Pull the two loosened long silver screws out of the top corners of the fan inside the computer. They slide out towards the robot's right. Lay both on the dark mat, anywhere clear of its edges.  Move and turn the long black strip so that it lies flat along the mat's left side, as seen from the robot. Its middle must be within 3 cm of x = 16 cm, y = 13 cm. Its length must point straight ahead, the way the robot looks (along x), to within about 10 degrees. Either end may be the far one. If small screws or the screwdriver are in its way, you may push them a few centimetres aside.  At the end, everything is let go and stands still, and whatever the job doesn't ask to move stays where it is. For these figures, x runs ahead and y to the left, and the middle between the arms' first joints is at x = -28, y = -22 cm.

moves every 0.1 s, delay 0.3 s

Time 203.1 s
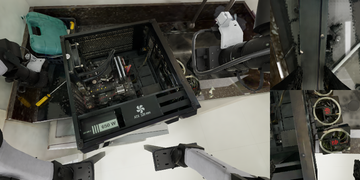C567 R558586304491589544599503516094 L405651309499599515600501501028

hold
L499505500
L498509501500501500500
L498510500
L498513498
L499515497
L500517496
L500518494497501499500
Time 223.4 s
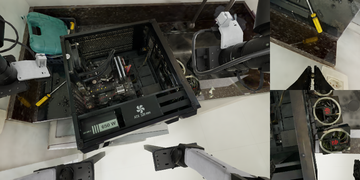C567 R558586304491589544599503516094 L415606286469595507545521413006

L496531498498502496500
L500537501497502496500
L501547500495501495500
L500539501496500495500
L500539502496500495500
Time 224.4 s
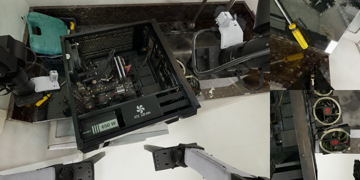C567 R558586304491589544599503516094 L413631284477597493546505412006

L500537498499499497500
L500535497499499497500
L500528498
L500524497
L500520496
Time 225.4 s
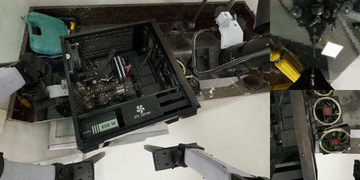C567 R558586304491589544599503516094 L413651285479597490547501412006

L501514492498500497500
L502511492498500498500
L502509492498500498500
L502507492
L502507491
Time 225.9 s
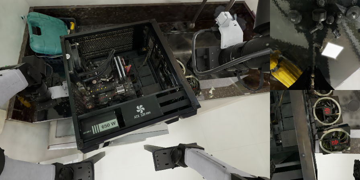C567 R558586304491589544599503516094 L413655285479597490547501412006

L502507491
L502506492
L501503496
L500501499
hold
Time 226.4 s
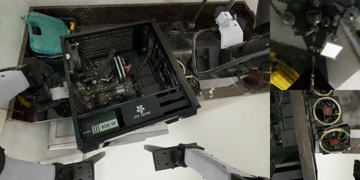C567 R558586304491589544599503516094 L413656284480597489547500412006

hold
hold
hold
L500500499500500500514
L500500499500500500513
L500500499500500500508
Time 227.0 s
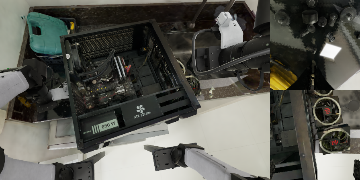C567 R558586304491589544599503516094 L414657283481598489548499412006

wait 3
L500488500
L500476501
L499454501502500500500
L499433502504500501500
L499419501508501503500
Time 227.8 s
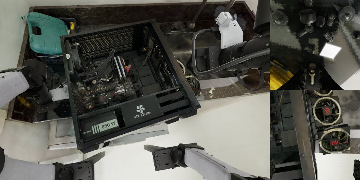C567 R558586304491589544599503516094 L414657283481597488548498412018

L501416496508501505500
L503420490507501505500
L503422490506501506500
L505423493507500507500
L509423497509501508500
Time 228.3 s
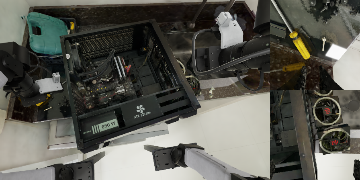C567 R558586304491589544599503516094 L412634286478598499548510413018

L520431508510501510500
L527439516511499511500
L531458522510498511500
L528475524508496510500
L523489526506494509500
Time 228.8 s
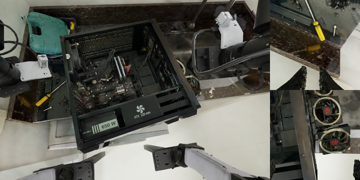C567 R558586304491589544599503516094 L417607291473595515542526413018

L512493518504493508500
L513490521506494508500
L516488524508494508500
L524489532510496508500
L516492524508496507500
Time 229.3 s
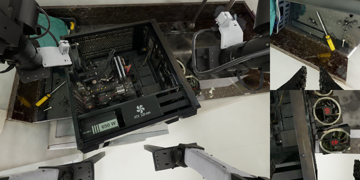C567 R558586304491589544599503516094 L430601300467592522538535414018

L515491525509495507500
L517488530511495508500
L524487537512496508500
L519490527509497507500
L517492527509496507500
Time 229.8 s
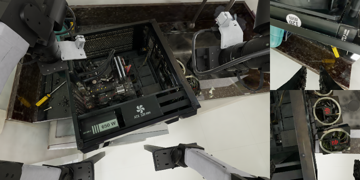C567 R558586304491589544599503516094 L438601309462589526536540416018

L518490529511495508500
L524489536512496508500
L519491525509497507500
L511498523507497508500
L504500522507496509500
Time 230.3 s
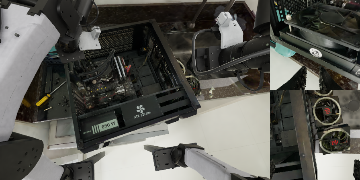C567 R558586304491589544599503516094 L448601321458585533533548419018

L504501526508497509500
L506502525507497509500
L506499522508498508500
L504496520509498507500
L500495516508498506500
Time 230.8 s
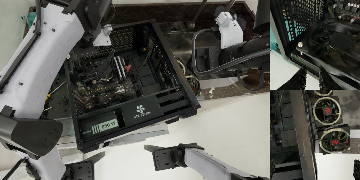C567 R558586304491589544599503516094 L454605329453581535530552420018

L499496516508498506500
L499499517507498506500
L499500517507498506500
L499501516506499506500
L498499515506499505500
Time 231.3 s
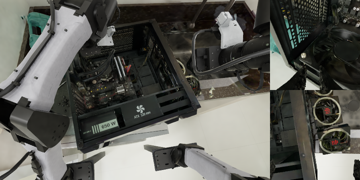C567 R558586304491589544599503516094 L454607332450579536527554420018

L498497513506499505500
L498498511505499505500
L499498510505499505500
L499498509504499505500
L499499508504499505500
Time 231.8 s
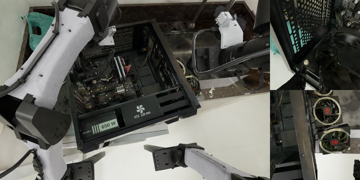C567 R558586304491589544599503516094 L455608335449578538527556421018

L498499508504498505500
L498498507504498504500
L499498504503499503500
L500496502
L501496501
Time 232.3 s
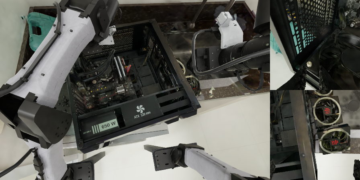C567 R558586304491589544599503516094 L454609336447576539526558422018

L502497499
L502498499
L502498499
L501498499
hold
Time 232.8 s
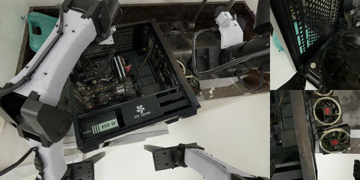C567 R558586304491589544599503516094 L453609337445573540524560424018

hold
hold
hold
hold
hold
hold
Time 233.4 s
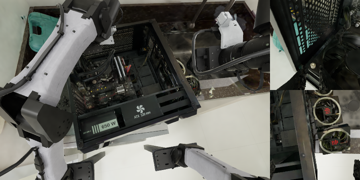C567 R558586304491589544599503516094 L454609337445573540524560424018

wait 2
L496503501
L492506503
L490509504
L491508503
L490504503
L489502504
L488502504
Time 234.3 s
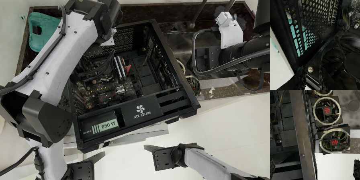C567 R558586304491589544599503516094 L454611338445573540524560423018

L488501504
L488499503
L491496502
L493494501
L493494500
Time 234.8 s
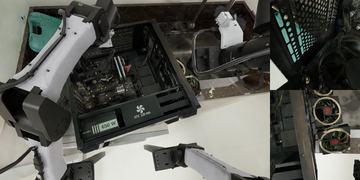C567 R558586304491589544599503516094 L451615339444573539525559423018

L493494499
L493494499
L494494499
L494494499
L494495499
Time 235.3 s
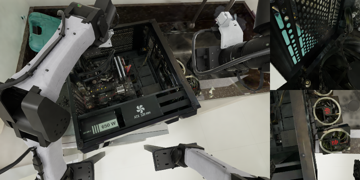C567 R558586304491589544599503516094 L451615339445573540524560423018

L494495499
L497497500
hold
hold
hold
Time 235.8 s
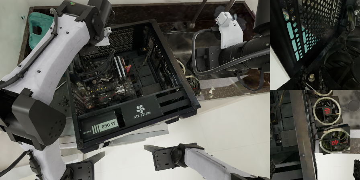C567 R558586304491589544599503516094 L449613339447574541525560424018

hold
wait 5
L500502500
L500502500
L500502500
L500502500
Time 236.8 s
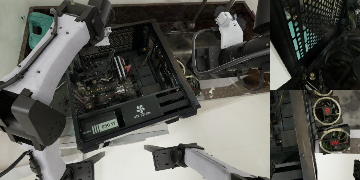C567 R558586304491589544599503516094 L449613339446574541525560424018

L500502500
L500502500
L500503500
L500502500499500500495
L500502500499500500495
L500502500499500500493
L501502500499500500494
L501503500499500499495
L501502501500500499495
